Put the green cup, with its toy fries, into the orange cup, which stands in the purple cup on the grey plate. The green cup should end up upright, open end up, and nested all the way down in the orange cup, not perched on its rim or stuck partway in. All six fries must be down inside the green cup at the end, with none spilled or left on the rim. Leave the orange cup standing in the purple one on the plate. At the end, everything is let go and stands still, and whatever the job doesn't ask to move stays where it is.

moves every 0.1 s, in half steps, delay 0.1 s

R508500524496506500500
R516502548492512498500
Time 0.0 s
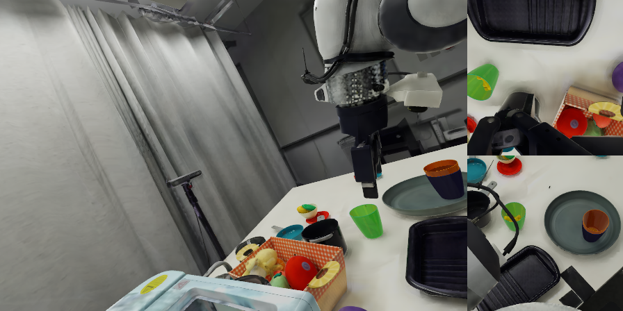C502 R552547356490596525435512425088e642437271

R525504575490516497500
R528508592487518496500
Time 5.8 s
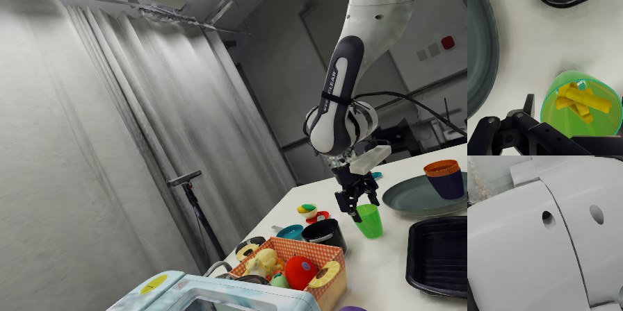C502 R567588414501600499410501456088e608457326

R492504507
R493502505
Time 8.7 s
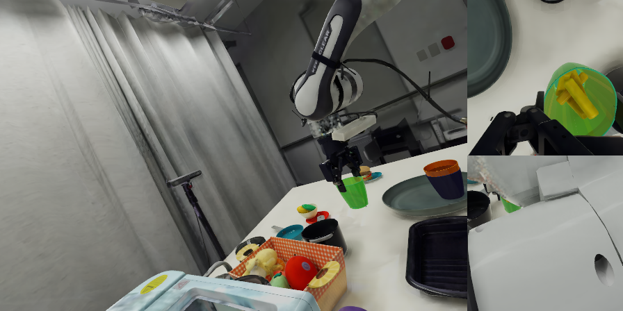C502 R568563417497600501408498462069e614449317

R621436482496522494490
R622454476498520495490
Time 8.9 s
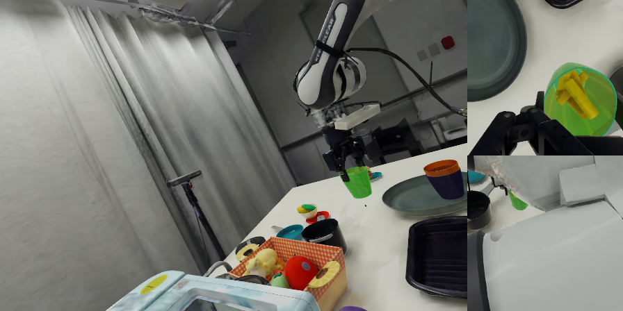C502 R575558418497600501406498466069e617447315

R589466475498514495490
R585472473498514495490
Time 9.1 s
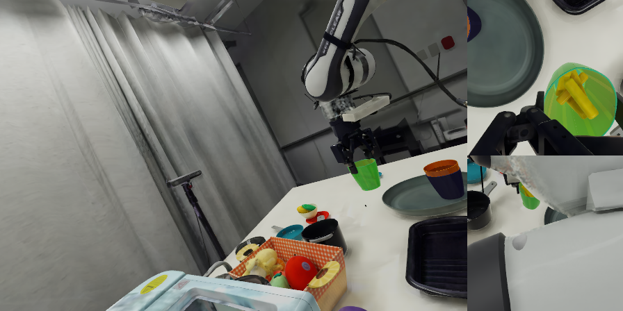C502 R583557418498600501404498470069e620445313

R587474474498514495490
R600476478498514495490
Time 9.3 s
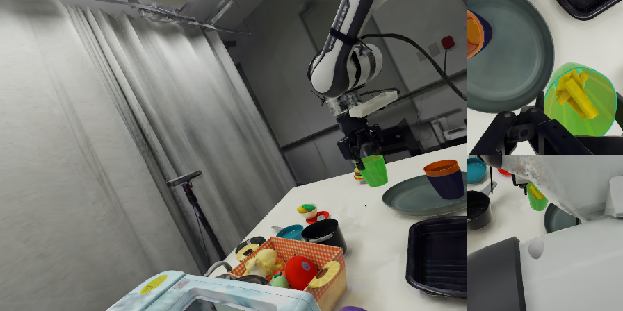C502 R588556417498600500404498473069e622444312

R583476481500512496490
R588476481500512496490
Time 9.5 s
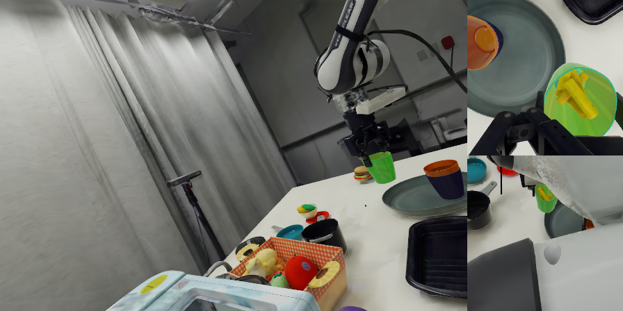C502 R594557417499600500403499477069e624444311

R589476482501512498490
R600478483501512498490
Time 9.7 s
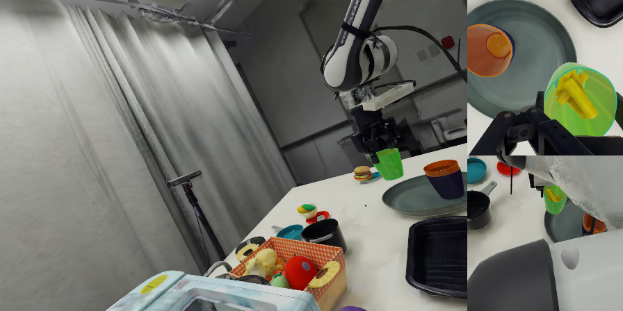C502 R599556416499600499402499480069e625443310

R581478485501508498490
R583482486502508496490
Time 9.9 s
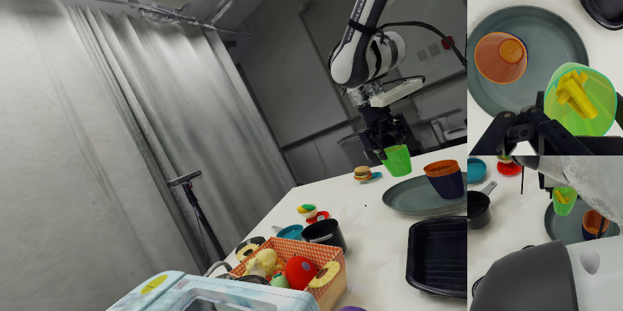C502 R606556416499600499401499483069e627442309

R579484486504510497490
R579486486504510497490
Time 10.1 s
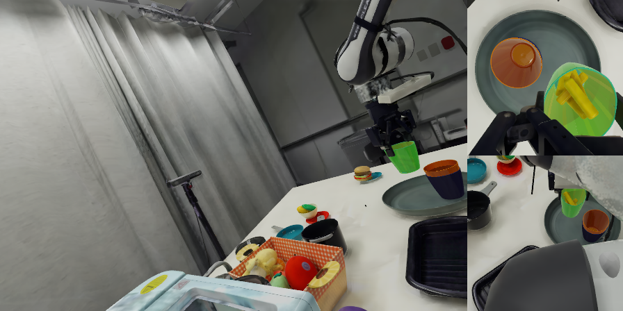C502 R611557416499600499401499485069e628442308

R576486487503508499490
R555482487
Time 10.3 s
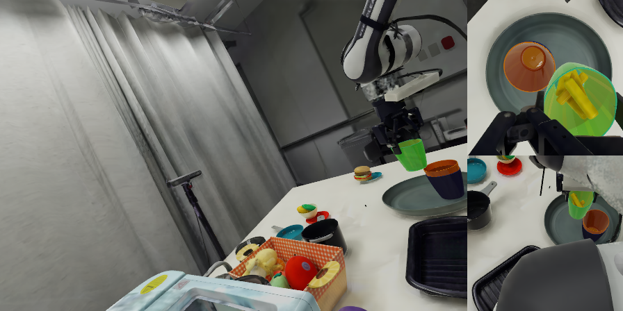C502 R616557415499600499401499488069e629442308

R546482489503504499490
R538482490503506499490
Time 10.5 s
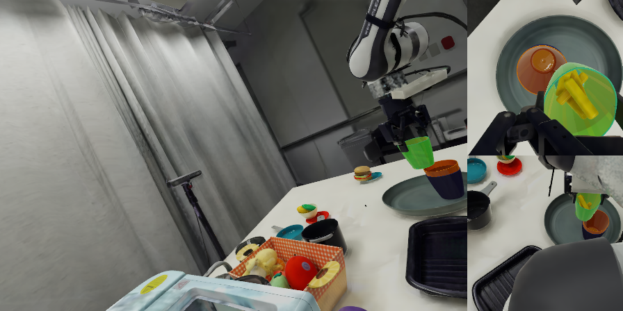C502 R621558415499600499401499490069e630442308

R536484491503506499490
R534484490
